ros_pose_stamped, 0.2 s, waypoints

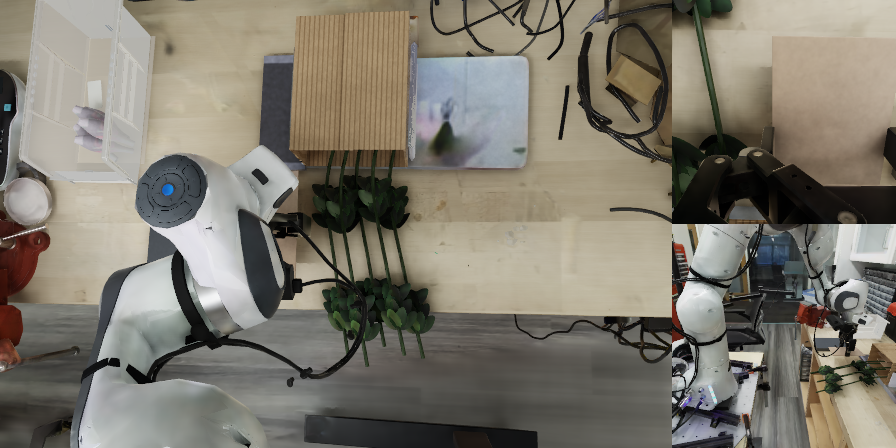R 557 217 55, 0 0 -100, 0 100 0, 79. Camera 469 -8 865, 12 15 -98, 2 -99 -15
pose: {position: {x: 0.5566, y: 0.2167, z: 0.0549}, orientation: {x: 0.002, y: -1.000, z: -0.001, w: 0.000}}
gripper: {position: 0.0793}

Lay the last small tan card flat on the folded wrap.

pose: {position: {x: 0.5285, y: 0.2131, z: 0.1254}, orientation: {x: 0.001, y: -1.000, z: 0.001, w: 0.002}}
gripper: {position: 0.0767}
